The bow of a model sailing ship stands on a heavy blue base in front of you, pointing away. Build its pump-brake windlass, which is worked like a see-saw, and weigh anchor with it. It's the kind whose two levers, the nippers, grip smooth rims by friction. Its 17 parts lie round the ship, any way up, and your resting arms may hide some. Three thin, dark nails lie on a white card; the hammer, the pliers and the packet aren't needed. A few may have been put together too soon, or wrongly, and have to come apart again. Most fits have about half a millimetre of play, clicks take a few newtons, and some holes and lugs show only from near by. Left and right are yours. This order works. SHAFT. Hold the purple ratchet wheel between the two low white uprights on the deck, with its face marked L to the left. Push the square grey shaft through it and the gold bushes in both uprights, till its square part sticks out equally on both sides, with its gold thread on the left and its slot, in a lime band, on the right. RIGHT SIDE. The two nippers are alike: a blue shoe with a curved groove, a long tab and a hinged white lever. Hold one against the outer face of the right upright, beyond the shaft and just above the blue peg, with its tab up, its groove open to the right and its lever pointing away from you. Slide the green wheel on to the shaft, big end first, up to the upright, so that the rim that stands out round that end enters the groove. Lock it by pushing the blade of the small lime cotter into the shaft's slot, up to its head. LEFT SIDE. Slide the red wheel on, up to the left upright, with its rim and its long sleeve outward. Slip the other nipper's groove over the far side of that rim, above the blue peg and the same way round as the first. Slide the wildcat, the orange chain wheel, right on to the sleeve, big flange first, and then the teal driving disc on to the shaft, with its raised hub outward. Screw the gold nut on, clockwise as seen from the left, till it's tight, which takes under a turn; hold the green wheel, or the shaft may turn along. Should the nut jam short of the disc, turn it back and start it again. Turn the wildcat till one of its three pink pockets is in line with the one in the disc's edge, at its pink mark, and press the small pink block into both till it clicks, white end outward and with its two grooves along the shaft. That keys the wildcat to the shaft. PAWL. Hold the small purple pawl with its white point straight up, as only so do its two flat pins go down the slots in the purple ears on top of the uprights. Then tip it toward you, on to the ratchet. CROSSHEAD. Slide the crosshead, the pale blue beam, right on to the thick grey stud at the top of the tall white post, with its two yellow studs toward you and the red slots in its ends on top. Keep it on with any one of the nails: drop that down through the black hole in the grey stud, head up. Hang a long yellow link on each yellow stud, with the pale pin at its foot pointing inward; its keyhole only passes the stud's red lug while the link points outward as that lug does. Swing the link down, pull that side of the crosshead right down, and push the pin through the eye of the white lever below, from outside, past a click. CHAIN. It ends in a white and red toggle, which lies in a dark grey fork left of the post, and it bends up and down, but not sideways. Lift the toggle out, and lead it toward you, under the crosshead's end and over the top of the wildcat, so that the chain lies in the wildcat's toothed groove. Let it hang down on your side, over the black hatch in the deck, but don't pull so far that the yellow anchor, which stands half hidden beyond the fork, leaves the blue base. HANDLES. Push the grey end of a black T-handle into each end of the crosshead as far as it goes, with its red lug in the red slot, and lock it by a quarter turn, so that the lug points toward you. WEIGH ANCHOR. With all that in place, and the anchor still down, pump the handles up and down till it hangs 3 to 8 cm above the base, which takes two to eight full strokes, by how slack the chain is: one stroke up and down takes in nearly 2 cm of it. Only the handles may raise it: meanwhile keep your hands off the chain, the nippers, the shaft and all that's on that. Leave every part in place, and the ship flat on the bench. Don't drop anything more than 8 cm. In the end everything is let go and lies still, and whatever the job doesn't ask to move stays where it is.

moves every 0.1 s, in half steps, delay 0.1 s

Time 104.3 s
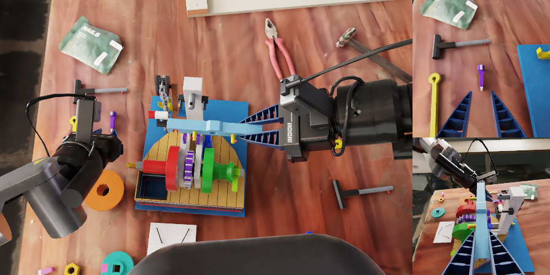C569 R514631302414550507507499600018e616590246 L440686326504570571600501493031e387619237

R550500497
R540502495e510492475
R539500493e508494476
R536500495
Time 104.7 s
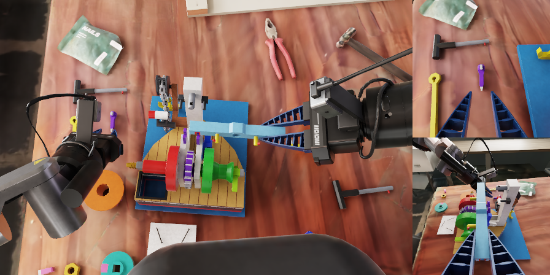C569 R522631301414550507508499600018e618587241 L440686326504570571600501493031e387619237

R528500497
R523500497
R521500496
R516500496
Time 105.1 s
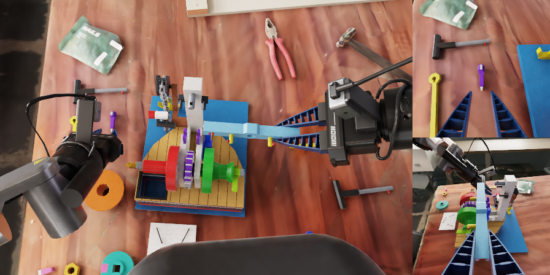C569 R528631301414550508508499600018e619585238 L440686326504570571600501493031e387619237

R514500497
R514500497
R514500497
R513500498
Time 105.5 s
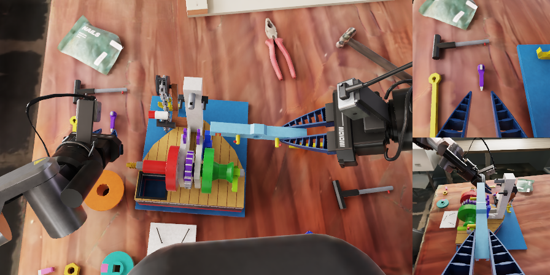C569 R530631300414550508508499600018e619584237 L440686326504570571600501493031e387619237

R510500497
R505500497
hold
hold
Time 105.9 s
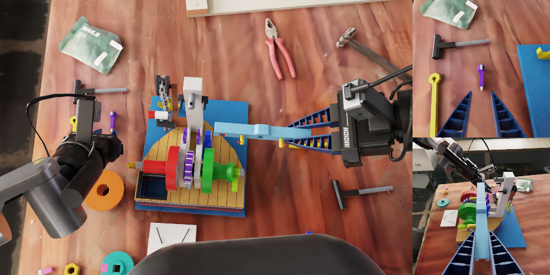C569 R532631300414550508509500600018e619583236 L440686326504570571600501493031e387619237

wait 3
L501510511
L501518520503498501500
L502514513
L505514509
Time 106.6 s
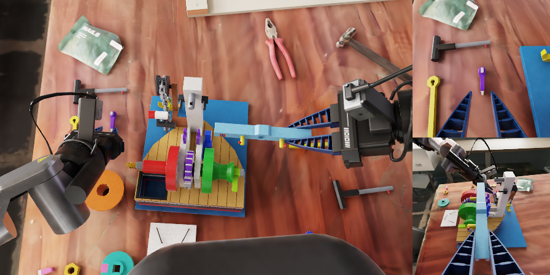C569 R532631300414550507508500600018e619582236 L440688328504569572600502493031e389621238

L502516513
L501510511
L501508511
L503510510
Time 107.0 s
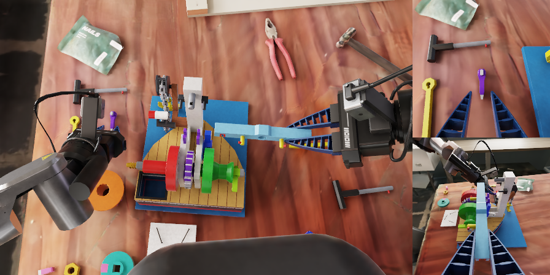C569 R532631300414550507508500600018e619582236 L440690330503570572600502494031e390622239

L502510508
L501504506
L501504506
L502506508
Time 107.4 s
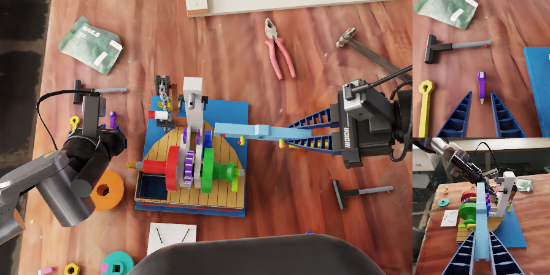C569 R532631300414550507508500600018e619582236 L440691331503570572600502494031e391623239

L502510508
L501508506
L502504504
hold
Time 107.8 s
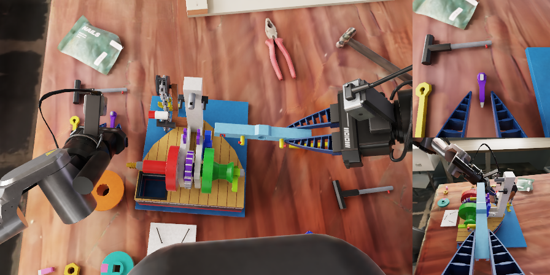C569 R532631300414550507508500600018e619582236 L440693333503570572600502494031e392624240

L503500501500500500470
L500500500500500500470
L500500500500500500485
L500500500500500500494
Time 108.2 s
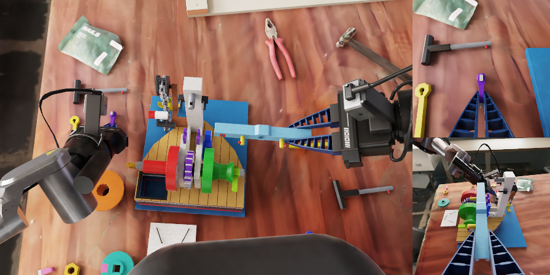C569 R532631300414550507508500600018e619582236 L440692333503570572600502494008e392623240

L500500500500500500494
L500500500500500500494
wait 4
L500478500
L500454500
L507434501494494492494
L512432496486488485494
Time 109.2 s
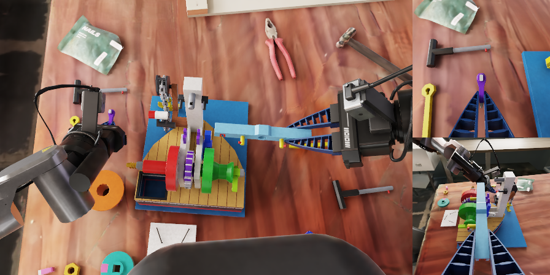C569 R532631300414550507508500600018e619582236 L440687332503571570600500495008e391621241

L527432491473478473494
L537438484463468463494
L546432481460466457493
L550432475457464455493
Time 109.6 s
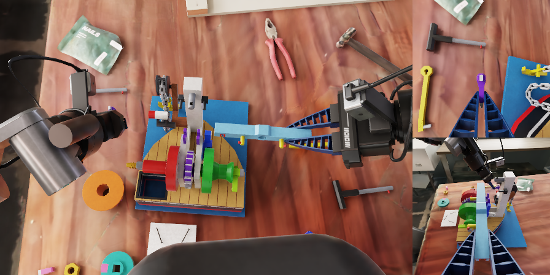C569 R532631300414550507508500600018e619582236 L446676327509585552597480516008e391613248

L552428474454462454493
L551428472454462454493
L551428472454464454493
L551432472454464454493
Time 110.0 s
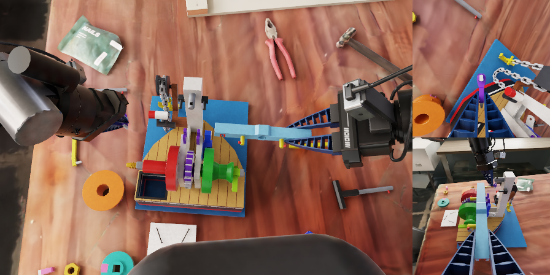C569 R532631300414550507508500600018e619582236 L457662320529592526577462551008e394609254

L553434476454464454493
L553438476452466455493
L552440478452466455493
L553440480450466454493
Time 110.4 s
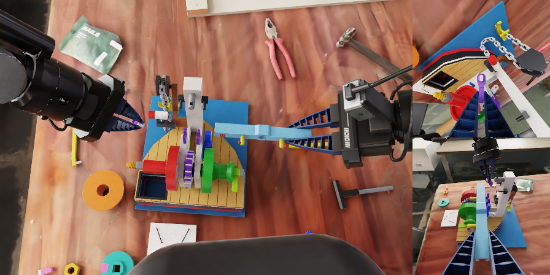C569 R532631300414550507508500600018e619582236 L468649314555583505546465581008e397610257

L549446482450468454493
L548448484451470456493
L546456488455474460493
L545462491460478464493
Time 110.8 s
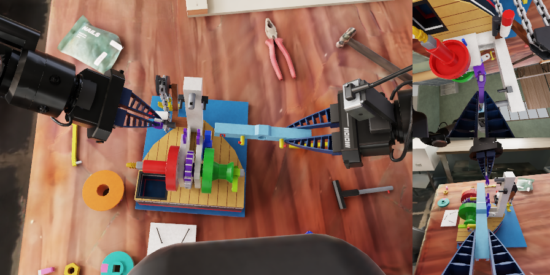C569 R532631300414550507508500600018e619582236 L479637310580560494517488598008e399615257

L556480492477488480493e525538501
L571494493493496495493e533530512
L555514492
L527536495
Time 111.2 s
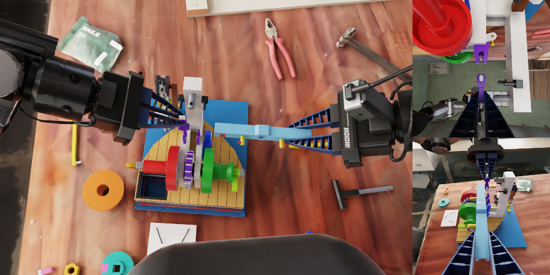C569 R532631300414550507508500600018e619582236 L491634309587549493508501600008e403621257

L507530496
L502510499
hold
hold
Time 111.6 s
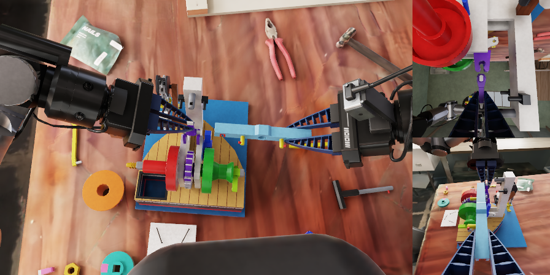C569 R532631300414550507508500600018e619582236 L493639308587549492509501600008e404623256

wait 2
L500502500
L501506502
L501508502
L500510500
L499512498
L499514498
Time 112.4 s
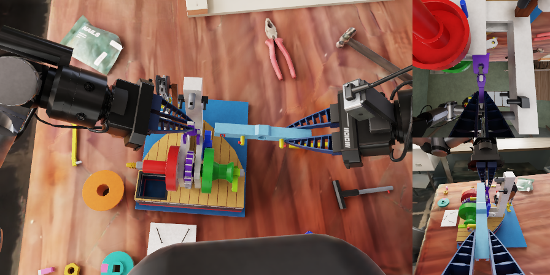C569 R532631300414550507508500600018e619582236 L493640309587549492508500600008e405624256

L499514498
L500512500
L500500500
hold
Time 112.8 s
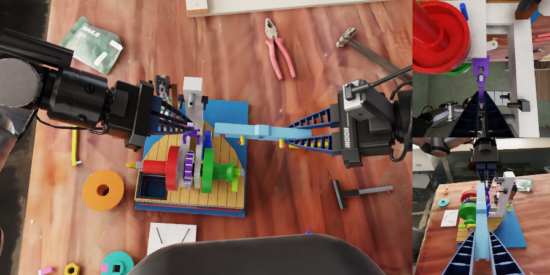C569 R532631300414550507508500600018e619582236 L493641309587549492508501600008e405624256

hold
hold
hold
L497500499503502501493
L497498499
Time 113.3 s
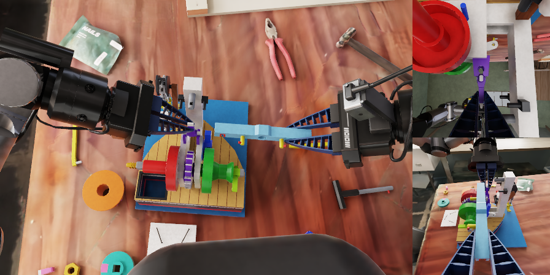C569 R532631300414550507508500600018e619582236 L493641309587549492509500600008e405624256

L497500499
L498502501
L498504501
L500506500
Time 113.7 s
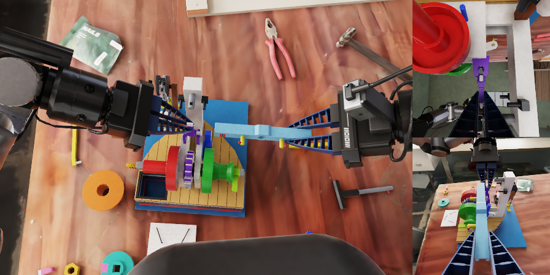C569 R532631300414550507508500600018e619582236 L492641309587549492509500600008e405624256

L499508498
L500512500
L500514500
L500512500
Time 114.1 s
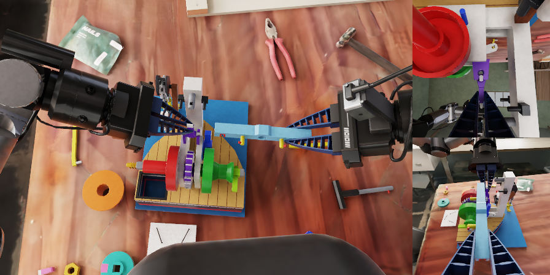C569 R532631300414550507508500600018e619582236 L492642309586550492509500600008e405624256

L500510500
L500510500
L500506500
hold
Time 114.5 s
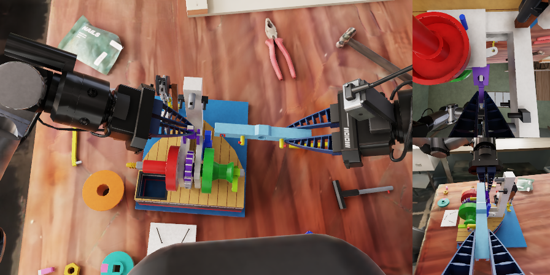C569 R532631300414550507508500600018e619582236 L493644309586550492509500600008e405625255

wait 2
L498502496515500499493
L499502494530500498493
L498502492535500498493
L496502493534500496493
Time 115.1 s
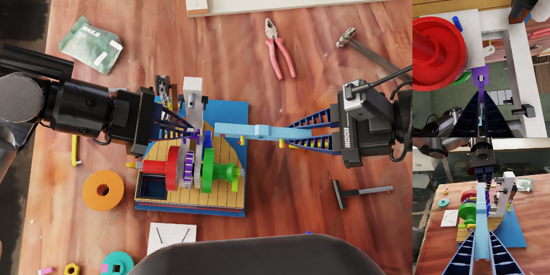C569 R532631300414550507508500600018e619582236 L493644308587549499510485598008e403627252

L496502493534500496493
L498502492534498496493
L498504492537498497493
L496504493537498497493
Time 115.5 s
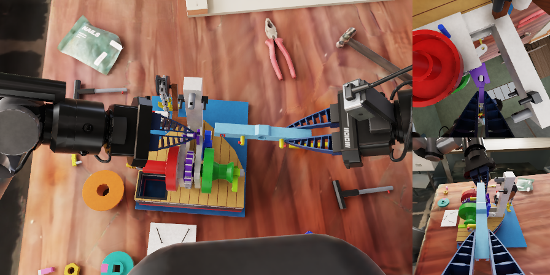C569 R532631300414550507508500600018e619582236 L492645306588546511509460591008e400632243

L497504495534500496493
L497504495534500496493
L497504495534498496493e511534452
L497504495534498496493e515534450
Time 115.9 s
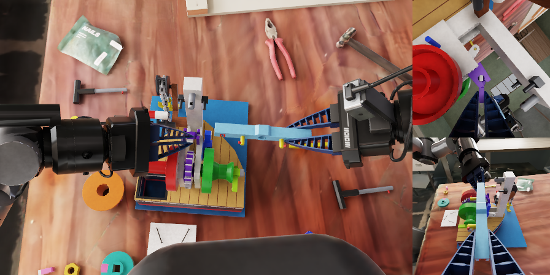C569 R532631300414550507508500600018e619582236 L492645304589540522509437578008e399637234

L499502498519498497493
hold
hold
hold
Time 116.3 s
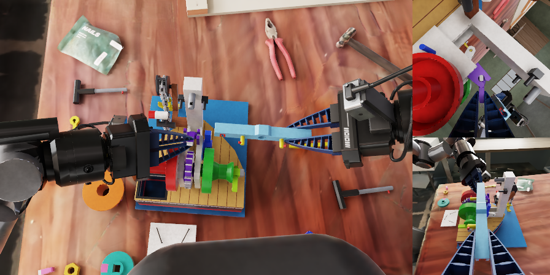C569 R532631300414550507508500600018e619582236 L492646304589536527507429570008e401640229

L498500501500500500514
L498500501500500500509
L498500501500500500505
hold
hold
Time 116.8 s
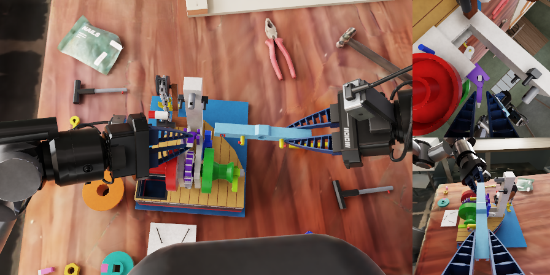C569 R532631300414550507508500600018e620583236 L492646304589535527507429570016e401640229

hold
R493500495512492501490 L477492494
R486502489523484502490 L455484487
R480502483533476503490 L437484503517498516500
R477502480539470507490 L429490520531498529500
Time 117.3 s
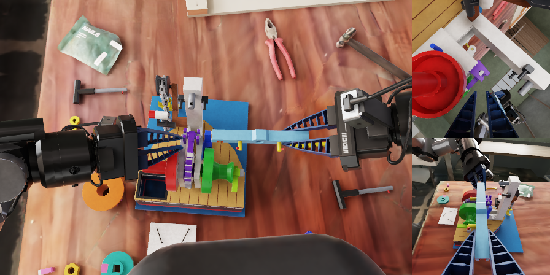C569 R530631299413549506500487599018e620585236 L486644303589537528509428569015e398638227

R471502474547464508490 L419496535541496542500
R466502472554460509490 L413502540548496550500
R462502470558456509490 L408522544551496552500
R461500468563454509490 L403540547554496553500
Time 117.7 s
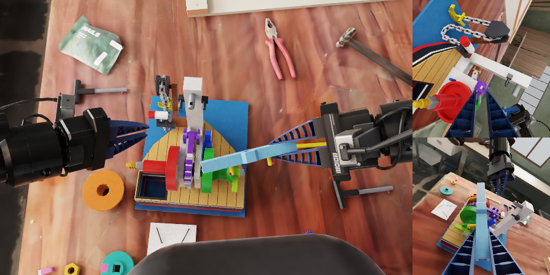C569 R524632293410544499475452584018e619595236 L469645310573552544533417544015e391631224

R460498469563454509490 L402554545553496556500
R460498471563454509490e476572519 L402556545551496557500
R461498468563454509490e472570521 L403558543550496555519
R460496469564454510490 L405560542552496554519
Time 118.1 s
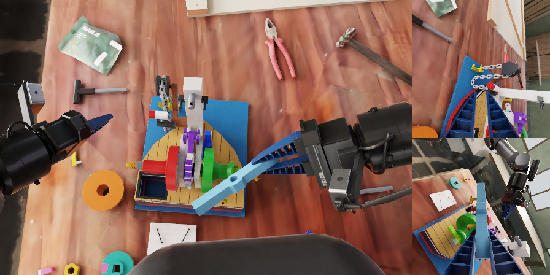C569 R517633287411543488456420540018e616607240 L447656321548555568567427512020e389631215

R460498471564452510490 L406562541551496552510
R460500469563452509490 L408562540551496552500
R460500469563454509490 L435544517551500552500
R461500468563454509490 L462528497551504552500
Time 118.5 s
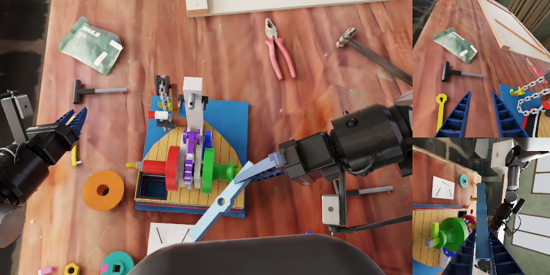C569 R510633280414546478457411483018e610616245 L428667330527538589591461489034e393635205

R461500468562454507490e481500534 L504502469552512550500
R461500468562454507490e485490537 L533486445550518551500
R468502472557458507490 L543470440550522551500
R469500475550462506490 L542464445550524551500
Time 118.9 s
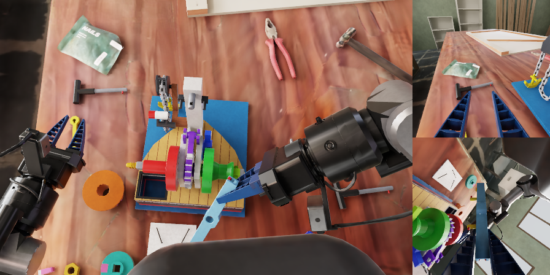C569 R502634274420553473476429434018e606617251 L429665324526510596596507473034e398638195

R473500478543466505490 L519462475548524554500
R476500479538470505490e492480524 L501460502546522555500e486496525
R479500481533476503490e501474520 L484450526547524557500e481496550
R486502485528480502490 L473448540547524557500
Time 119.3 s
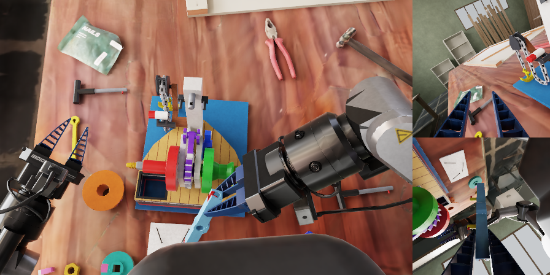C569 R497635270424559472496453412018e603617256 L432657319543491590577555468034e395635196

R489500492514488502490 L485450528549528556500
R495498496 L505458506549534552500
R498500501e512478501 L530474476546542546500
Re513474500 L551480454544548543500
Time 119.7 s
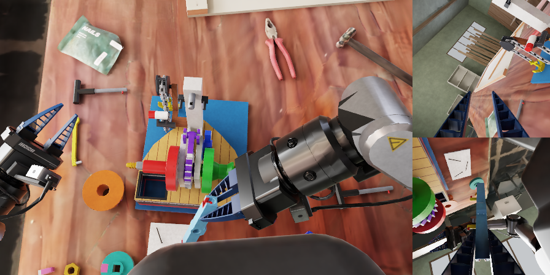C569 R496635268425560472503461408018e602615258 L432649322568484572542589480034e390632210

L560486442541552542500
L562488437541552542500
L564488436542552539500e495482547
L563488434542554539500e494478546
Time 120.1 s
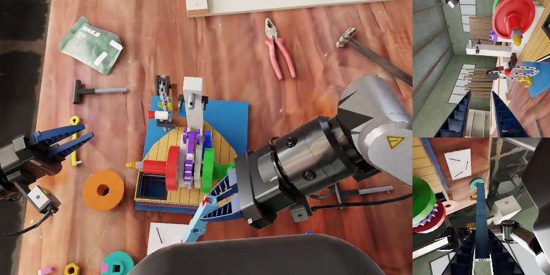C569 R496635269426561472503461408018e603612259 L444647309593493537508600501034e388628221

Re510482497 L562486437542554539500
Re511482499 L563486434543554541500
L564488432543554541500
L564488432543554541500
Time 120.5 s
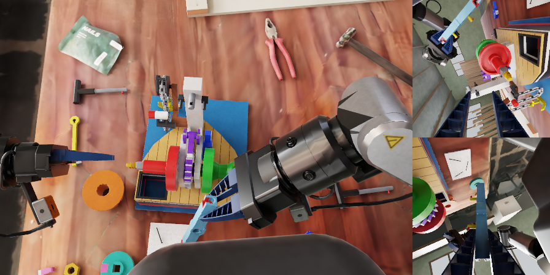C569 R496635269426561472503461408018e604611259 L457646295599516500485593533034e386621229

L562488433543556541500
L561488431543556541500e493436548
L559488432542554539500e498432553
L558492433541554540500
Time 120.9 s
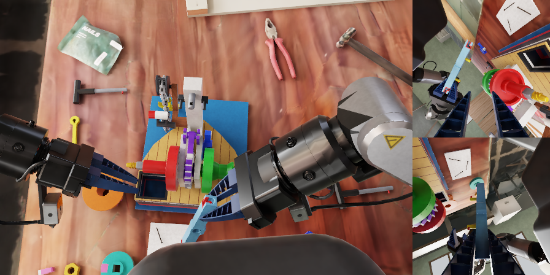C569 R496635269426561472503461408018e604610259 L470644281583549474479571567034e385611238

L554492439537548537500
L551490445536546531500
Re505490497 L544498451531540527500e533450564
Re505490497 L542504454526534525500e538446561
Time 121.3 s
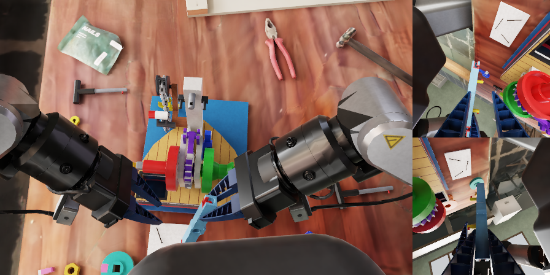C569 R496635269426561472503461408018e604610259 L480644269557575466490547588034e389603250

L532524466514520515500
L529538474505508504500
L514526484
L504508491e499490503
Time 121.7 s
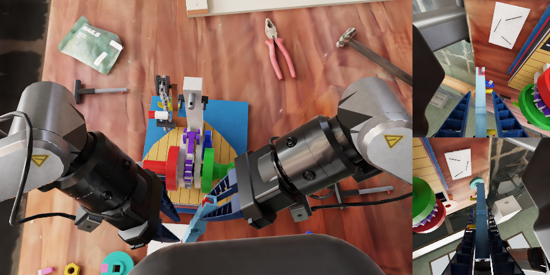C569 R496635269426561472503461408018e605609259 L487648263546583468497538592034e394599258

Le497486499
hold
hold
hold
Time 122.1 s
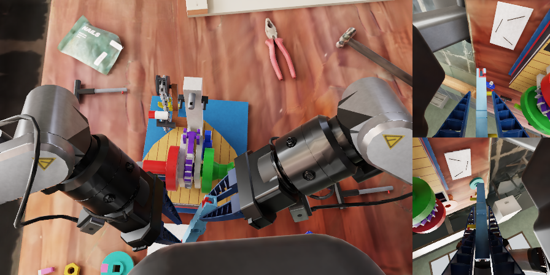C569 R496635269426561472503461408018e605609259 L487649263546583467497538592034e394598258

L508510494
L515520490501502497500
L513520491
L509518491e501492502
L507516492e502488504
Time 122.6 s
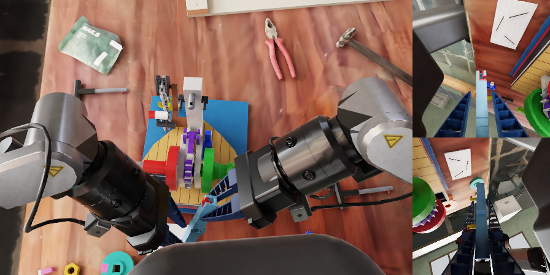C569 R496635269426561472503461408018e605609259 L490652261547582467498538592034e395600258

L504514494
L504508498
L505506497
L504508495
